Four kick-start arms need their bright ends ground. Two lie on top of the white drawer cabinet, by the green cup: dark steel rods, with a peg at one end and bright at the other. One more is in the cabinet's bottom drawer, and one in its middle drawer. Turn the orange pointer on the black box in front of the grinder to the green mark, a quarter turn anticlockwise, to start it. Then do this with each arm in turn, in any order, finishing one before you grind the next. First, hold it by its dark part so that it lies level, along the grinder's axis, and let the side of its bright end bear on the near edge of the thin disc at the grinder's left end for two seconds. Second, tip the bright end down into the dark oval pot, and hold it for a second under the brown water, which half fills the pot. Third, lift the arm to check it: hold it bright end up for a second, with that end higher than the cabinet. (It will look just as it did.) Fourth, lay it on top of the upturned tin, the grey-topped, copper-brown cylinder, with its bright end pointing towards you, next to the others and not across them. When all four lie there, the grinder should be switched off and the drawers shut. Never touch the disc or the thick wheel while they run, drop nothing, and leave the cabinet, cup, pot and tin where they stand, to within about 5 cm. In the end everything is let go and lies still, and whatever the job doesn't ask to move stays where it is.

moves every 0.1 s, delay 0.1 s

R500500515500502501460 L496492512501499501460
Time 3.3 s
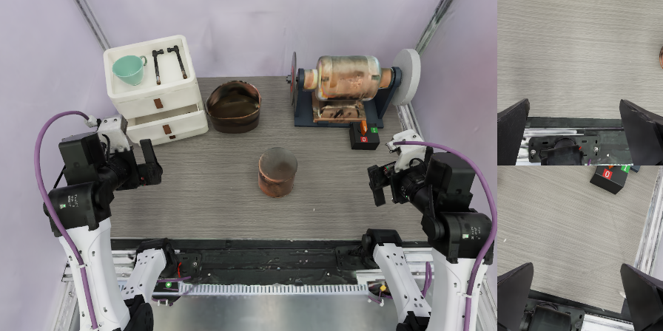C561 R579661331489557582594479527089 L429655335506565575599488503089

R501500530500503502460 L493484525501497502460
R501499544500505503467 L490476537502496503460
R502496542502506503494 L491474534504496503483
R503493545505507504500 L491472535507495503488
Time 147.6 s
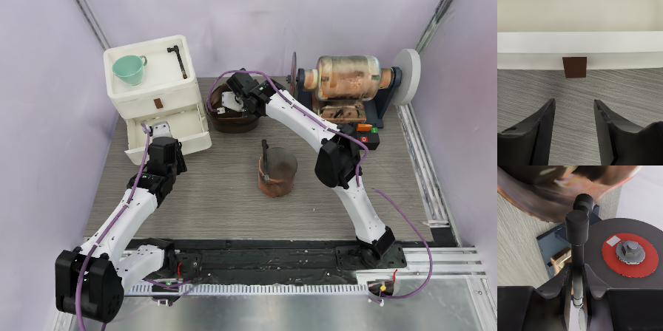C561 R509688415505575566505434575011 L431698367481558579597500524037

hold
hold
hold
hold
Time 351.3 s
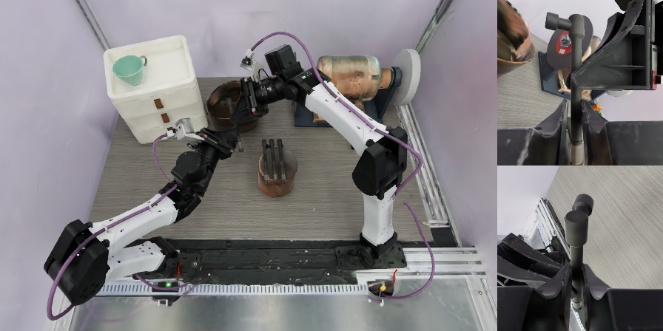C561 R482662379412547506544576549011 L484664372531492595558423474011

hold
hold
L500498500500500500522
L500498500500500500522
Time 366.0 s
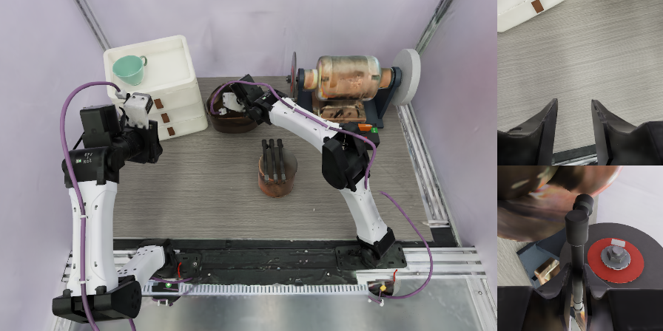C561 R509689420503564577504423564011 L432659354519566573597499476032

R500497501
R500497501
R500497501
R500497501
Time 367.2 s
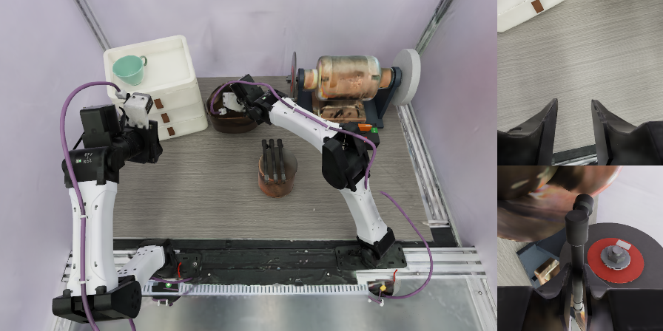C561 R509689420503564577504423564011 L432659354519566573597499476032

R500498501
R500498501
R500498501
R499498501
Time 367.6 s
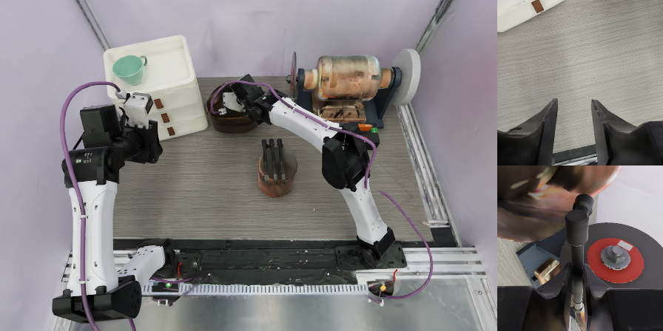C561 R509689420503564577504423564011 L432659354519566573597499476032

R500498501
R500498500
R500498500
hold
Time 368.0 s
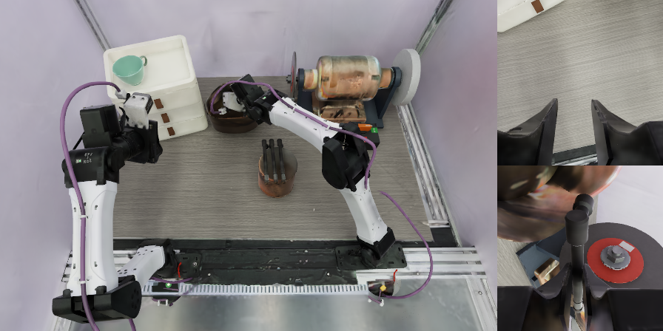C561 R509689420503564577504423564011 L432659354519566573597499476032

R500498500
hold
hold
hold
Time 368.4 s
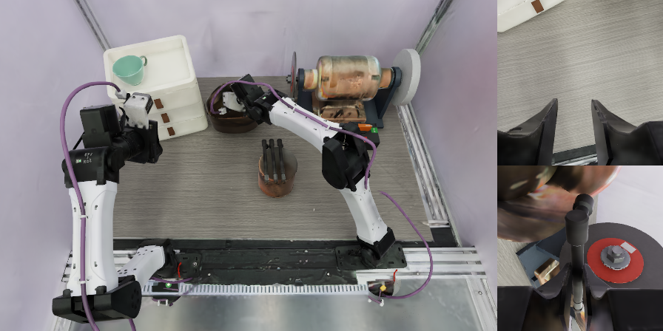C561 R509689420503564577504423564011 L432659354519566573597499476032

hold
hold
hold
hold
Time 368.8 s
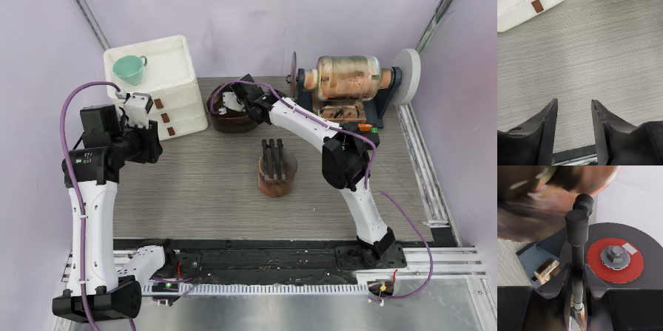C561 R509689420503564577504423563011 L432659354519566573597499476032

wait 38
R500495489
R501490478498500499490
R498477471498500500490
R496467468497500501490
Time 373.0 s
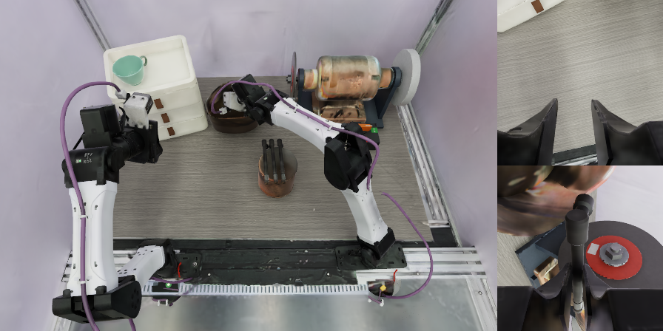C561 R510685419502562578505422562011 L432659354519566573597499476032

R486467469496499506490
R478470472494498510490
R470479478493496516490
R465489479491494521490
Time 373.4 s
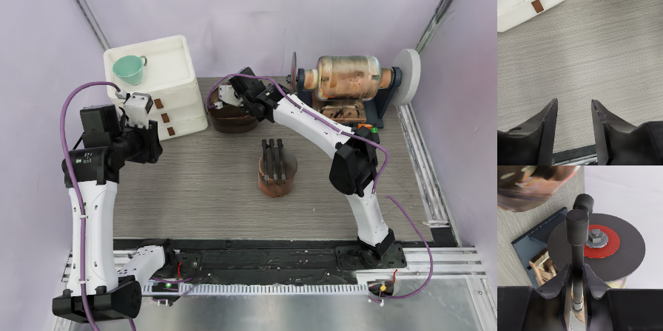C561 R506671414496559580511420560011 L432659354519566573597499476032

R459500479488492523490
R454504477486490525490
R448499476486489527490
R444497475487488529490
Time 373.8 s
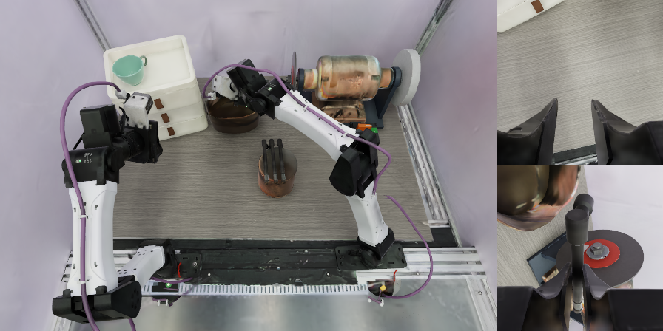C561 R498668411480561577523427564011 L432659354519566573597499476032

R443495476486487529490
R443495477486487530490
R445491487487487532490
R446493495487487532490
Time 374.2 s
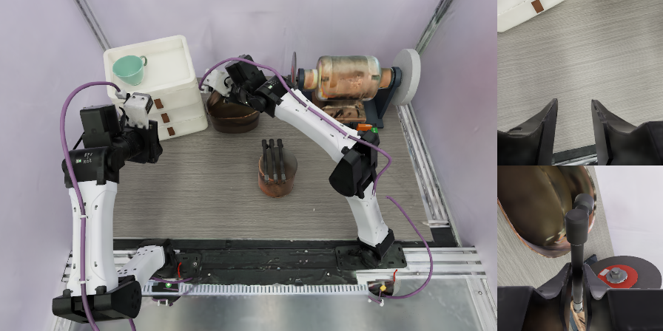C561 R488665408460559570534439571011 L432659354519566573597499476032

R451498507487487533490
R454502518487487533490
R461511530487487532490
R464519535486487530490
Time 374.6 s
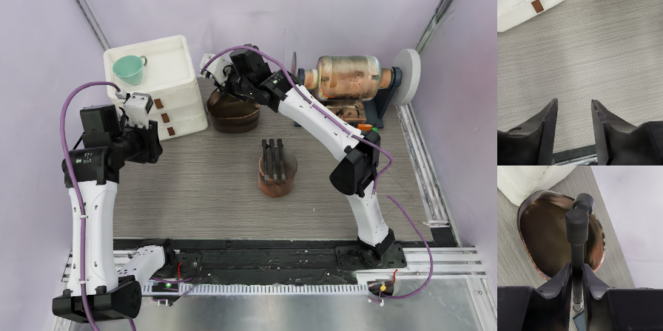C561 R480659411440548564543453577011 L432659354519566573597499476032

R466521533486484530490
R466515528487482530490
R469510524489480530490
R473504522491479530490
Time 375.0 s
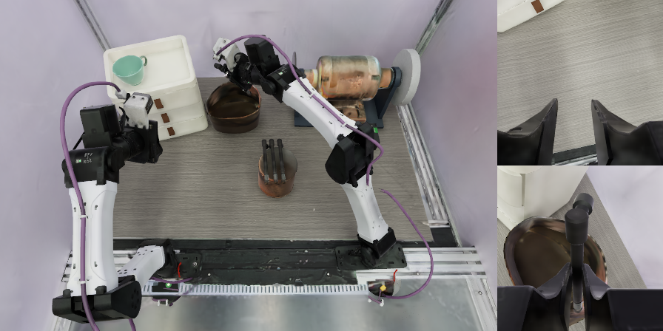C561 R479664424428539557548470582011 L432659354519566573597499476032

R477513517491480526490
R479525513490481522490
R477540505488483516490
R475554498486484511490
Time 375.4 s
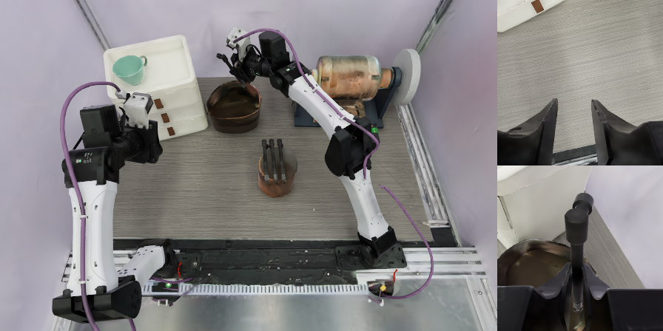C561 R480665433418526551547481586011 L432659354519566573597499476032

R476561493485486507490
R478568491484487504490
R480569490484488502490
R482564491485489501490
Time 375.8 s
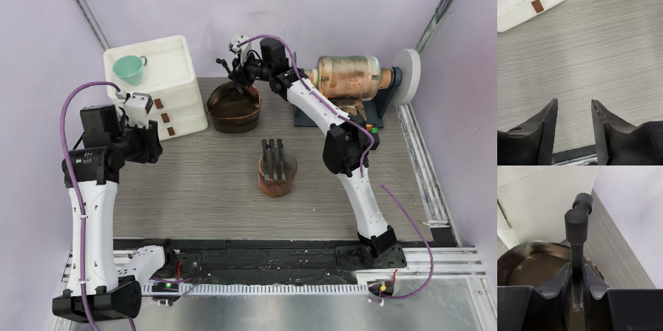C561 R477675434415526546544488589011 L432659354519566573597499476032

R484556491487490501490
R485551490487490502490
R485547489488491502490
R485545489488491502490
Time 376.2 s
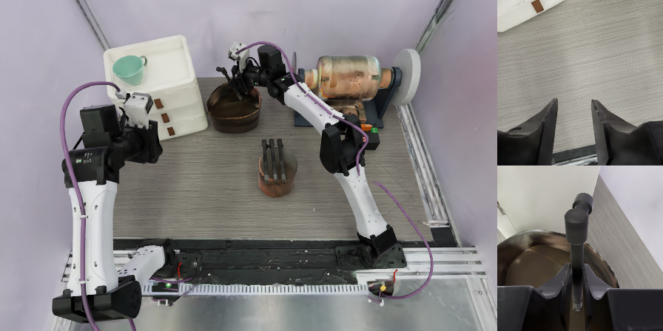C561 R476681434415529545544490589011 L432659354519566573597499476032

R486546489488491502490
R486547489488491501490
R486547488488491501490
R486546488488491501490
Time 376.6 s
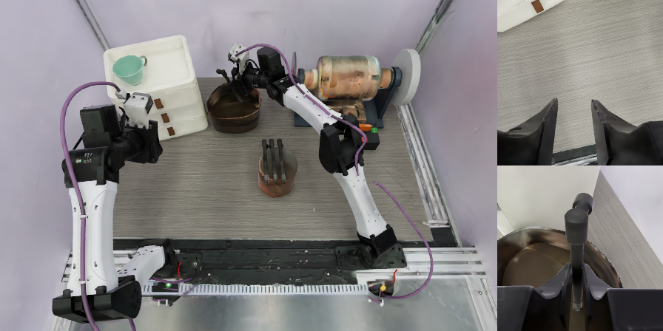C561 R476685435416530544544491589011 L432659354519566573597499476032

R486544488488491501490
R486541488489491502490
R486538487489491502490
R486533487490491502490
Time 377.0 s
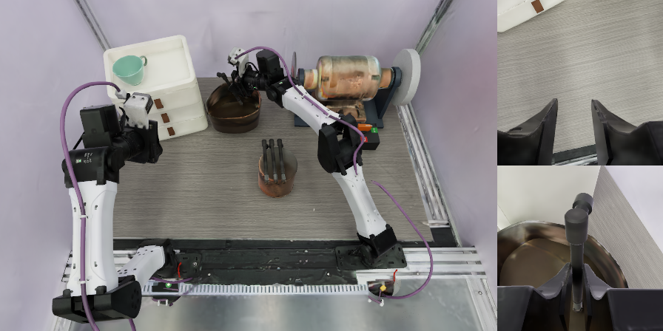C561 R476688435416532544544492590011 L432659354519566573597499476032

R486531487490491503490
R486531487490491503490
R487531487490491503490
R487529487491491502490
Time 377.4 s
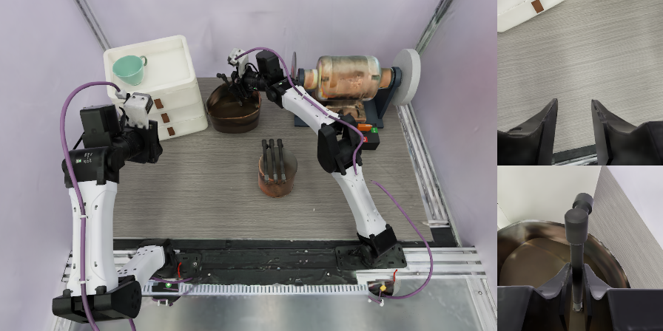C561 R475690435415532542543494590011 L432659354519566573597499476032

R490521488492492502490
R492508490495494502490
R495494493499495503490
R496485495501497502490
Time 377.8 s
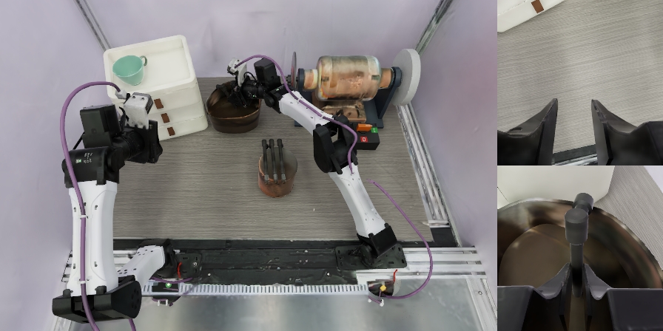C561 R474700432413535536539502592011 L432659354519566573597499476032

R498485498502498502490
R499486500
R501489501
R501492500
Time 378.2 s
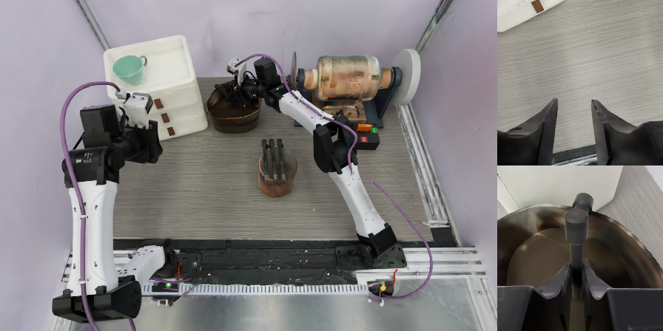C561 R473698432412533534537502593011 L432659354519566573597499476032

R501493500
R501493500
R501493500
R502493501
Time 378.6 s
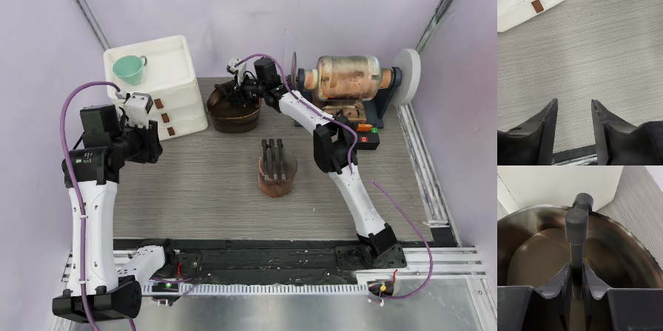C561 R473698432412533534537502593011 L432659354519566573597499476032

R502494501
R501494500
R501494500
R503471498504501502490
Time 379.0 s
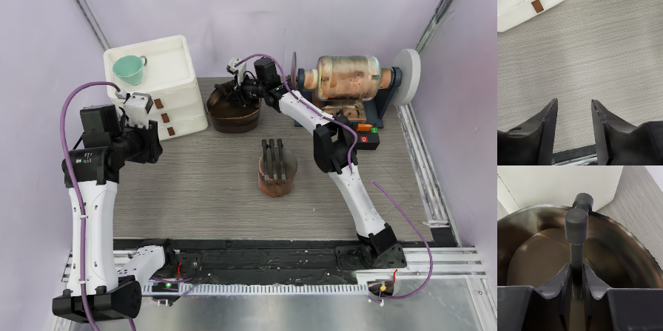C561 R473698432412533534537502593011 L432659354519566573597499476032

R505448497507501504490
R506430495509501506490
R506421493510501508490
R507432491505501508490
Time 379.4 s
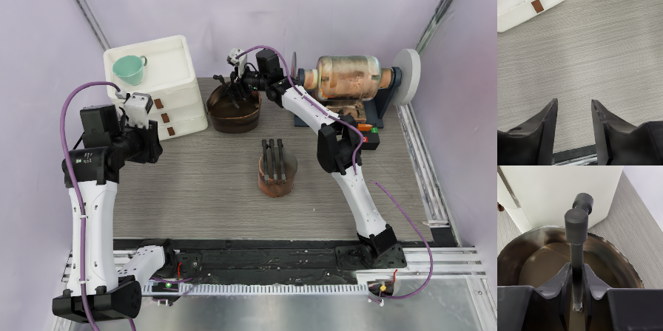C561 R474679431410525537537496593011 L432659354519566573597499476032

R507447490500501507490
R508471489490501506490
R510488487483500505490
R514501483475500504490
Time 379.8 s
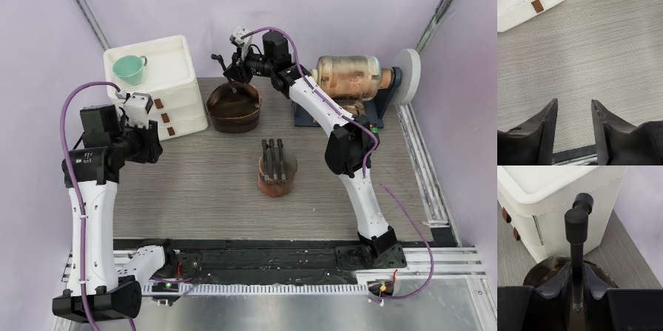C561 R475662427409518537537499593011 L432659354519566573597499476032

R517506481471501503490
R518508477469501503490
R518511475467501503490
R517517472465500503490
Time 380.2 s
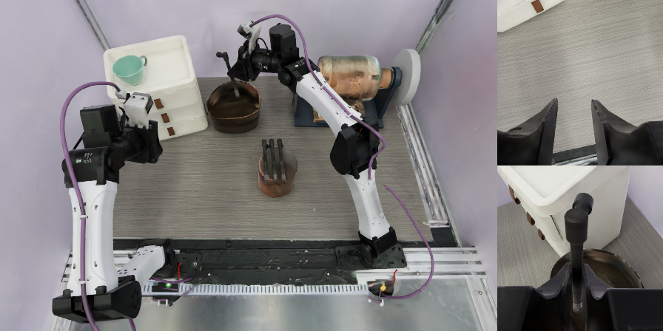C561 R480657421409521534538520590011 L432659354519566573597499476032

R516522472463500502490
R516525472462501501490
R516526472461501501490
R516524471461501501490
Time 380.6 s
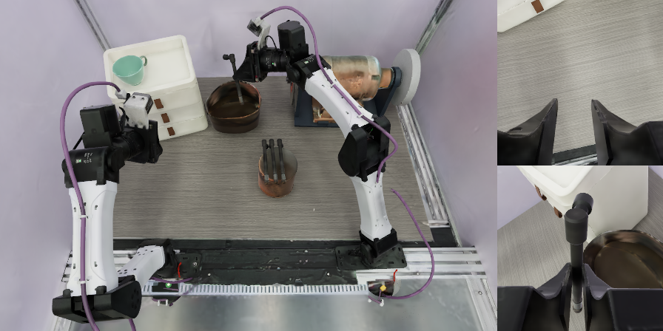C561 R485656414408526529539545581011 L432659354519566573597499476032

R516522470461501501490
R516519469461502502490
R517519468461502502490
R516518467460502502490
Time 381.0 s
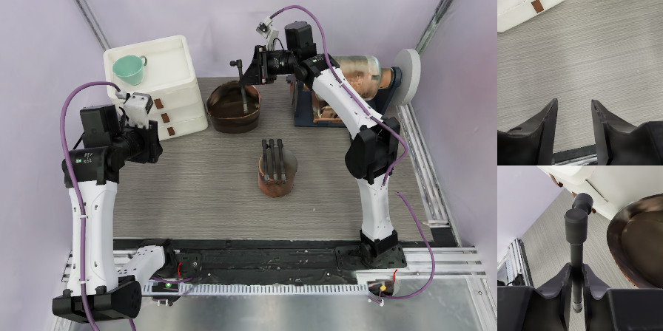C561 R489655407408531525539566564011 L432659354519566573597499476032

R516517468460501501490
R515517468459502501490
R515518468459502501490
R515520467457502501490
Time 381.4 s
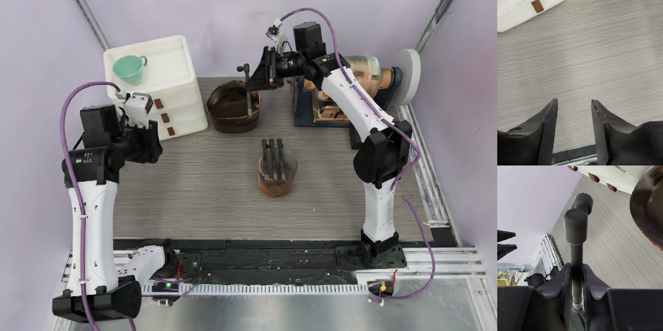C561 R494652399408533520539581543011 L432659354519566573597499476032

R515518467457502501490
R515516467457502501490
R515516467457502501490
R515515467456502501490
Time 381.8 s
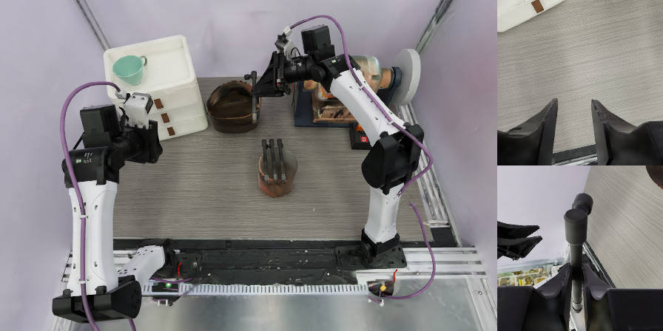C561 R499650392408536516538591518011 L432659354519566573597499476032

R514515468455501501490
R514515469455502501490
R514515469454502501490
R514516468453502501490
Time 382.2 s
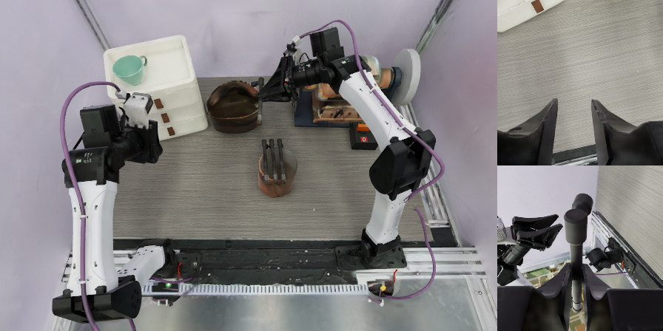C561 R503647385408537511536593492011 L432659354519566573597499476032

R513513469453502502490
R513512470453502502490
R512512471453502502490
R512512472452501502490
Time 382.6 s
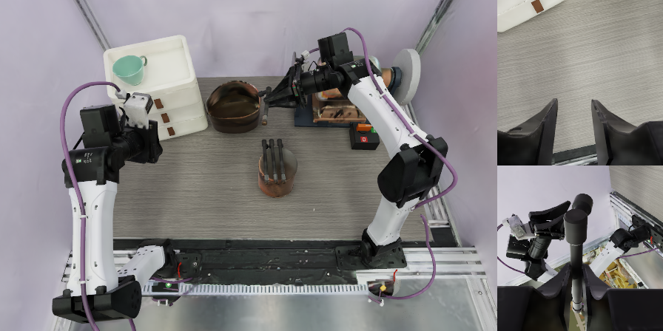C561 R507644377407537506533588466011 L432659354519566573597499476032

R512513472451501502490
R512512473451501502490
R512513474450502502490
R511511474450502502490
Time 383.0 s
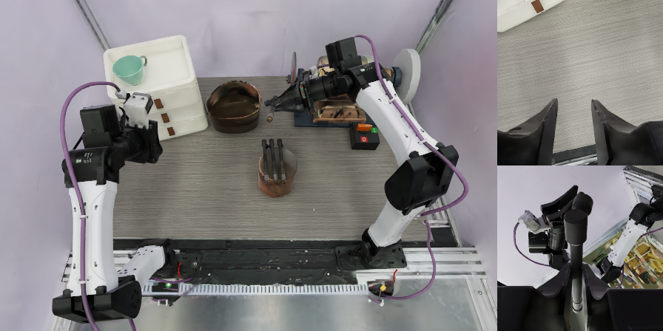C561 R510642371407537501529576442011 L432659354519566573597499476032

R511510475450502503490
R511510476449502503490
R511511478449502503490
R507513484456500503490
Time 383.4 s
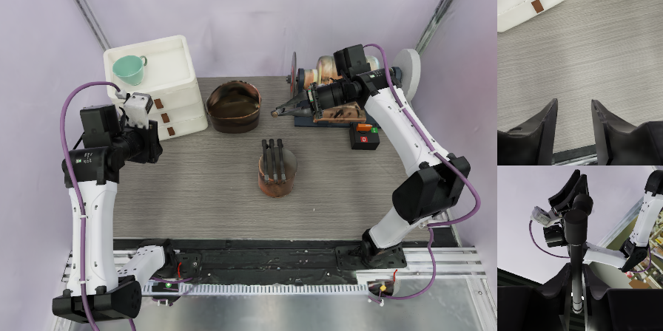C561 R514639364407535498524559423011 L432659354519566573597499476032

R506514486458499503490
R505514488459499503490
R506515489459499503490
R505515491463499503490
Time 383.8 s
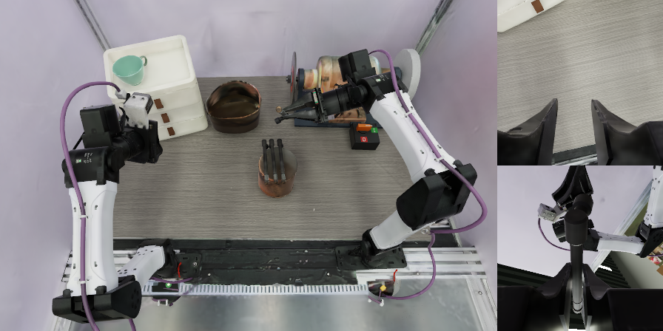C561 R516638361406534495521544413011 L432659354519566573597499476032

R505514491465499504490
R505514491466499504490
R505514490465499504490
R505513491465499504490
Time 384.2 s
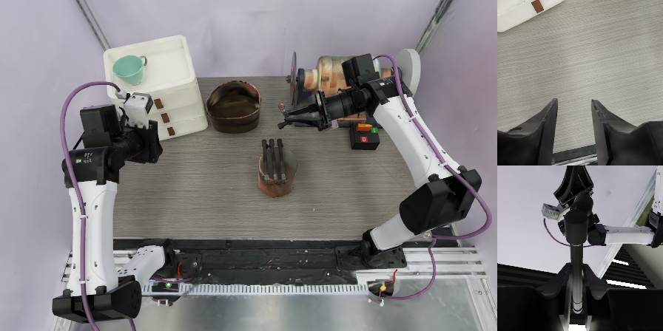C561 R517637358406533494518534408011 L432659354519566573597499476032

R503514494468498504490
R502516497471497504490
R501517500474497504490
R500518500475496503490
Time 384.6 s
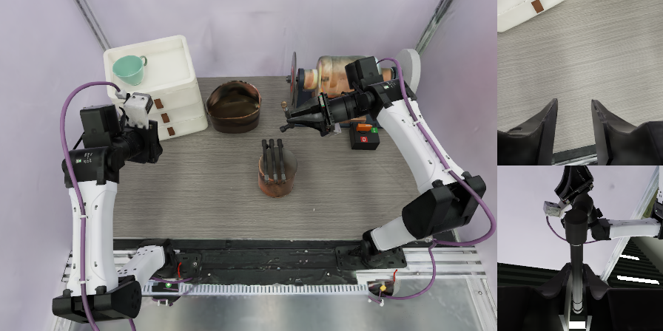C561 R518636357406532493517529406011 L432659354519566573597499476032

R500518501475496503490
R500518500476496503490
R500517502478497503490
R499515503482497503490
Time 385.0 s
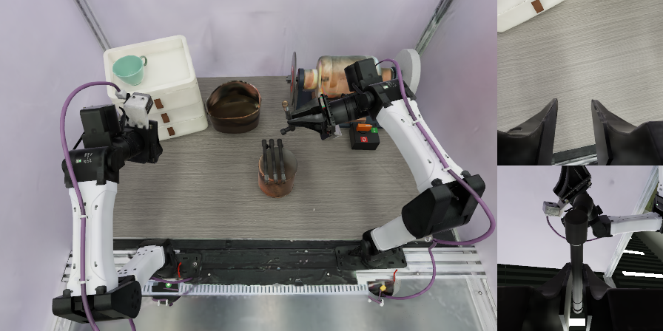C561 R518639356405530489518519404011 L432659354519566573597499476032

R499509502487498502490
R499500499493498503490
R500495497497499503490
R500495497
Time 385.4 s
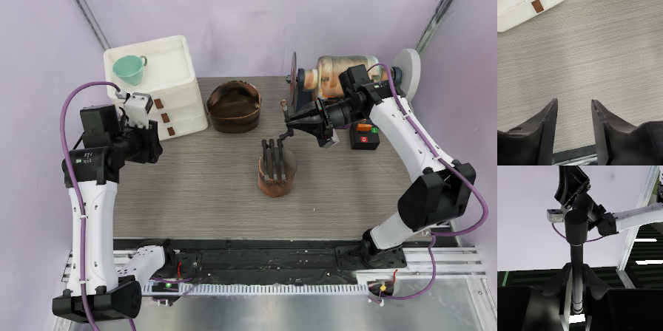C561 R518642357405527484519509402011 L432659354519566573597499476032

R500497498
hold
hold
hold
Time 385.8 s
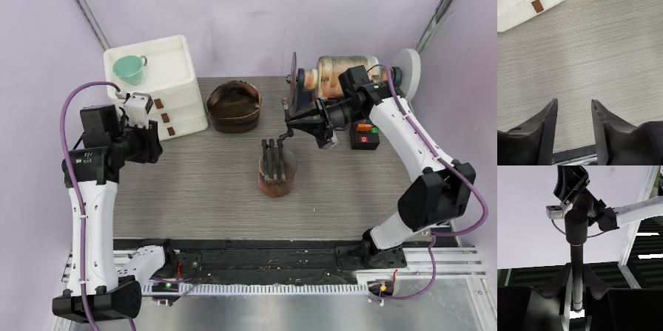C561 R518641357405526483519506402011 L432659354519566573597499476032

hold
hold
R500498499
R500498499
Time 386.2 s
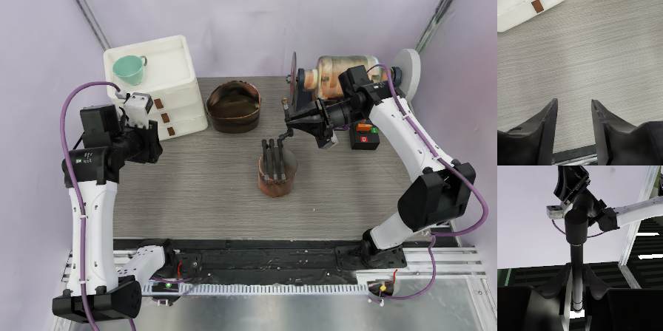C561 R518641357405526483519507402011 L432659354519566573597499476032

R500499499
hold
hold
hold
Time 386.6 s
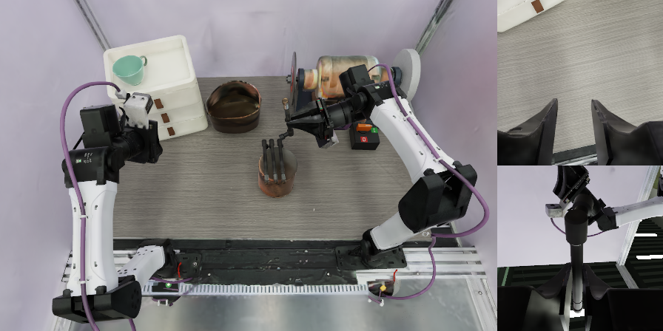C561 R518641357405526484519509402011 L432659354519566573597499476032

hold
hold
hold
hold
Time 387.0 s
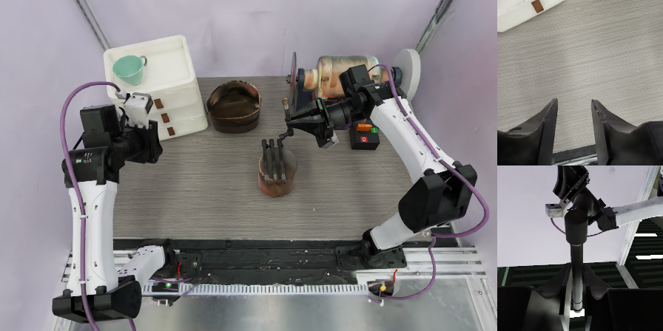C561 R518641357405526484519509402011 L432659354519566573597499476032

hold
hold
hold
hold
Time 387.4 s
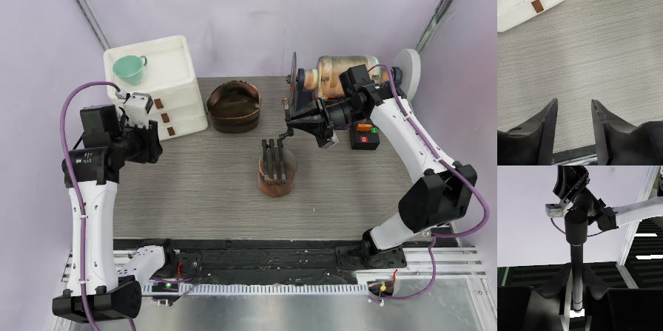C561 R518641357405526484519509402011 L432659354519566573597499476032

hold
R498507502507499495490
R495513503514497491490
R493519505521496488490
